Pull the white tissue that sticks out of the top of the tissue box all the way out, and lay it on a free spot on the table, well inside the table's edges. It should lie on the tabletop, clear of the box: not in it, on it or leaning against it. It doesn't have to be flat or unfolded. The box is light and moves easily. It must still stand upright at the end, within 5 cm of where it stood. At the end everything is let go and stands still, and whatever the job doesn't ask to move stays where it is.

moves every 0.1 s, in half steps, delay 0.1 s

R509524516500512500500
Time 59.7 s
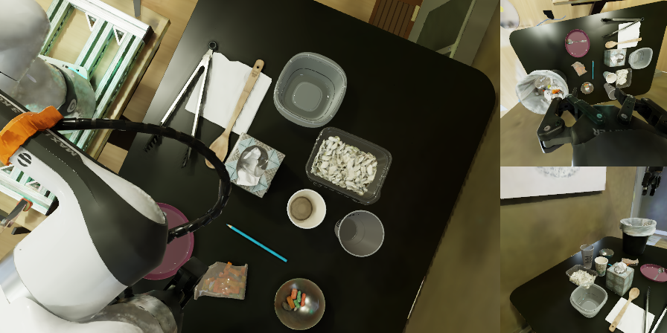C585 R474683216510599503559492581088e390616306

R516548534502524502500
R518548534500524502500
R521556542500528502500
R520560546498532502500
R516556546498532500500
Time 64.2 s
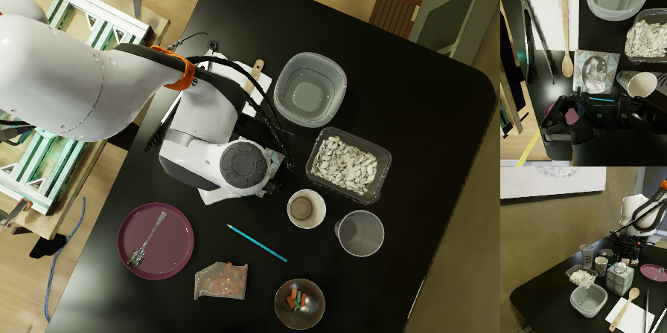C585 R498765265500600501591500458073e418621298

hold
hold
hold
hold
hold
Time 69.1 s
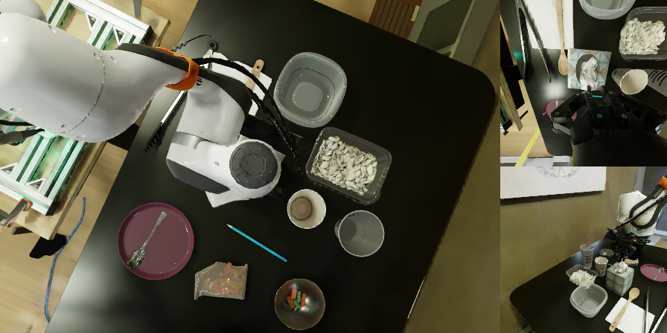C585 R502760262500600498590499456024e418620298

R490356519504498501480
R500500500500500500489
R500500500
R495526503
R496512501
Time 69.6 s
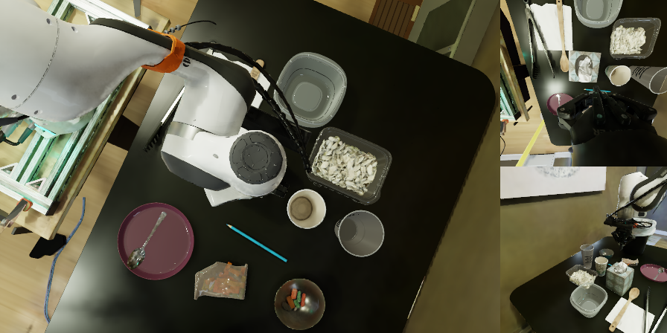C585 R503746262500600497590498456000e409617303

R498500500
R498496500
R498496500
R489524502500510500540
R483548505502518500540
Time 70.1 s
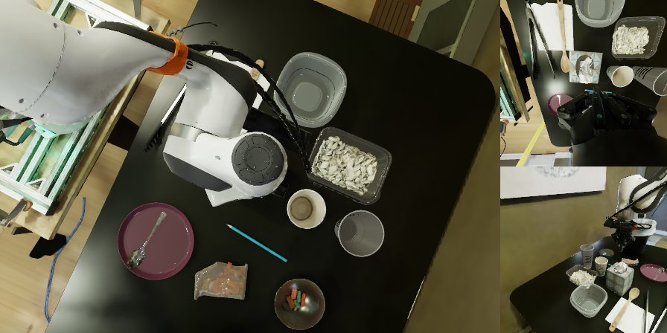C585 R503747262500600498589499455001e411618302

R478564508502524500540
R476564510502522500540
R478558508502520500540
R480548507502518500539
R483538505502516498529
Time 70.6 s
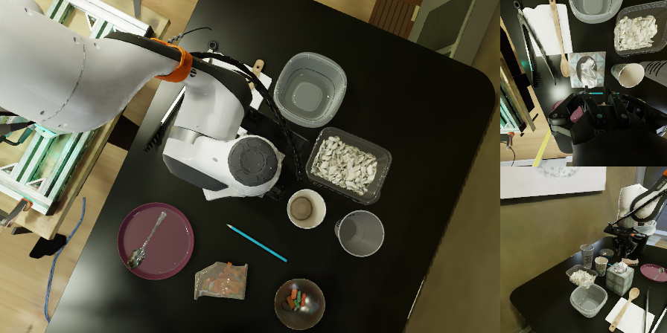C585 R501757263499600499583500445045e415619300

R483532503502516498520
R483528503502514498511
R485524505502512500500
R485524505502512500500
R487524506502512500500
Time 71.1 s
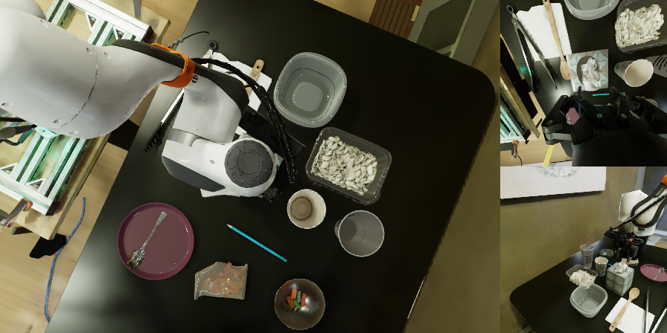C585 R500762264499600499579500439070e417620299

R487522506502510498500
R487516504500508498500
R487510502
R489506502
R489504502
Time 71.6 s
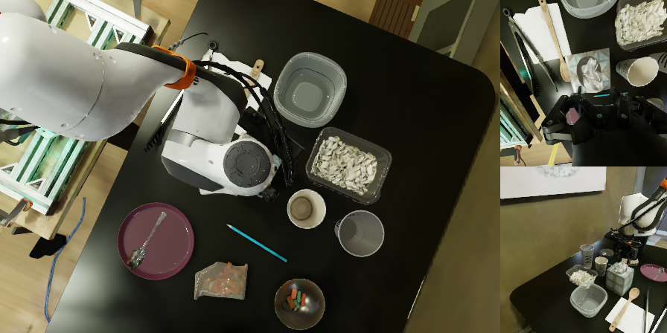C585 R499764264500600500576500435070e418621298

R489504502
R489502502
R492500501
R496498501
R498496502
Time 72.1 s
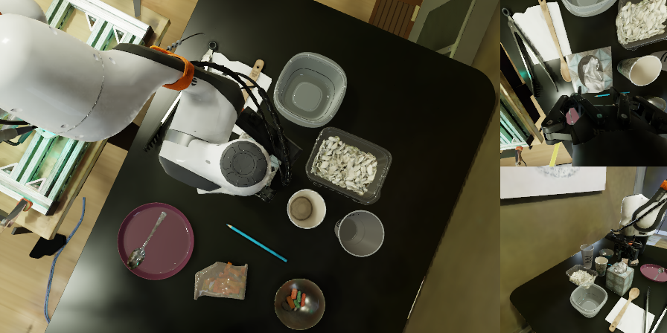C585 R498765264500600500576500435070e418621298

R500494502
R500494502
R500494502
R500496502
hold
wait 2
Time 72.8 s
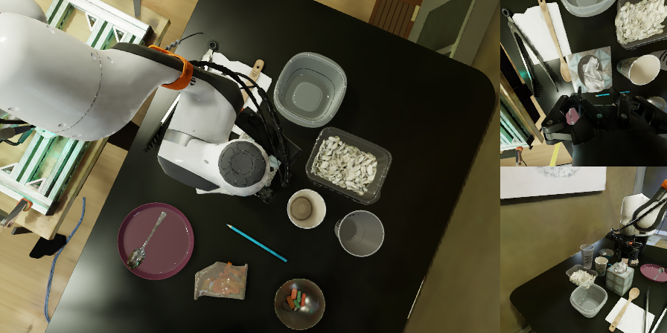C585 R498765264500600500575500434070e418620298

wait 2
R500506502
R502512502
R502514502502498502500
R504520501
R506524499
R506526499
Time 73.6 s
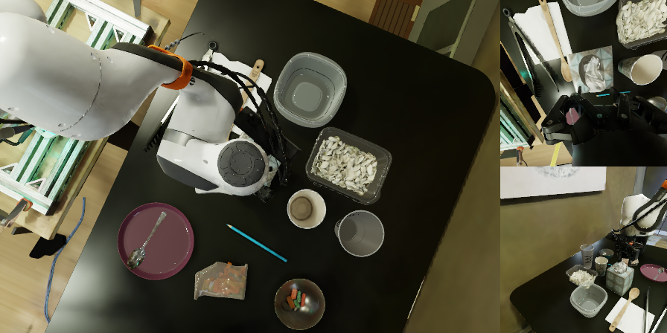C585 R497765265500600500575500434070e418620298

R508530499
R509532498
R511530496
R509532496
R509532496
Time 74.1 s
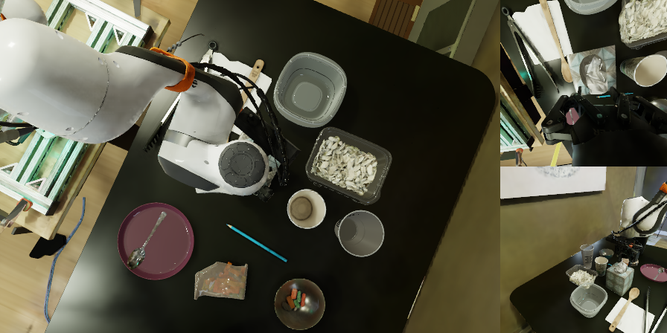C585 R497768265499600501575501434070e420621297

R509530496
R509530494
R509530494
R509530494
R509532494
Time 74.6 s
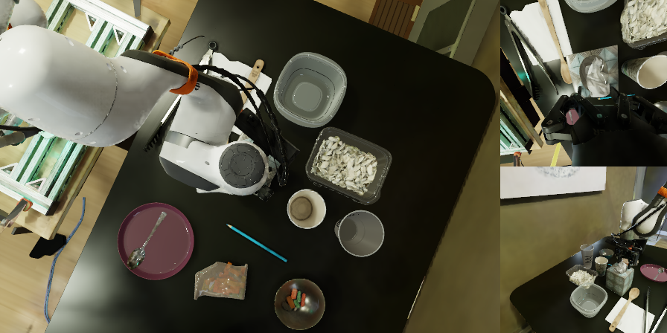C585 R497771265499600501575501434070e422622296

R510532492
R508532491
R508532491
R508532491
R500500500500500500500
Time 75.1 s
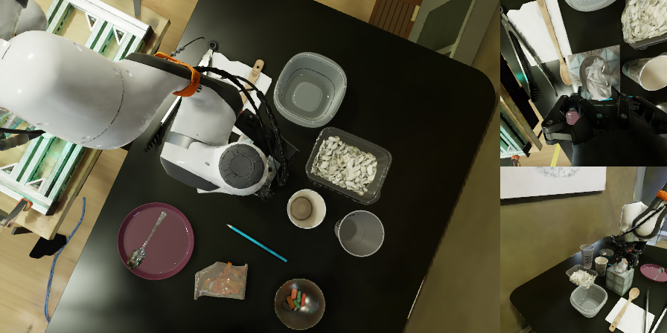C585 R497773265500600501575501434070e423623295

hold
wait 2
R500498500500500500460
R500496500500500500460
R498496500500500500460
R496500501500500502460
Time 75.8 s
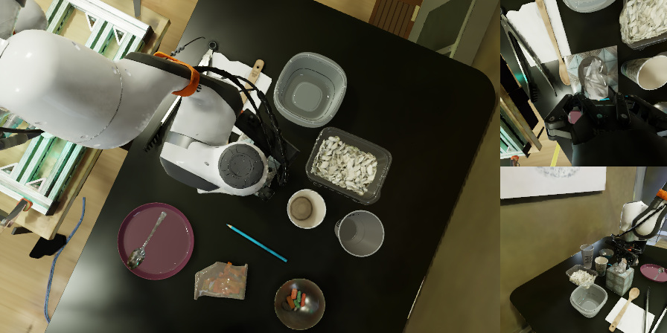C585 R498772265501600501575500434052e423623295

R495504503502500502460
R498506502502500502460
R498506502502500502460
R498506502502498502460
R498506502500498502460
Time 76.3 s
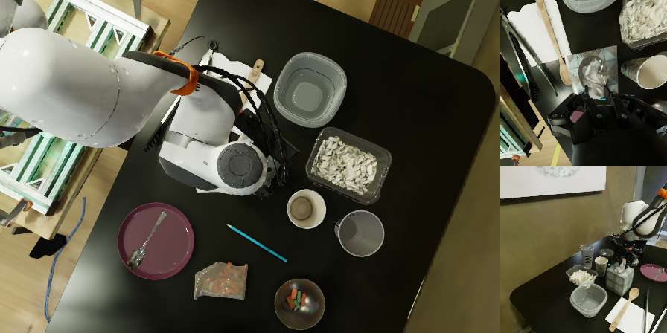C585 R497772265501600501575500434041e422622296

R498506502
R498506502
R498506502
R502484500
R504462499
R509426498
R515394497
R519370497
R518360499
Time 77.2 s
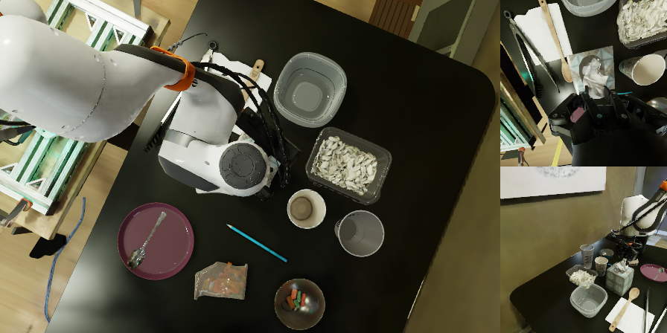C585 R497764265499600501574501433040e417620298

R514358501
R512362502
R508368501
R508376501
R508412501
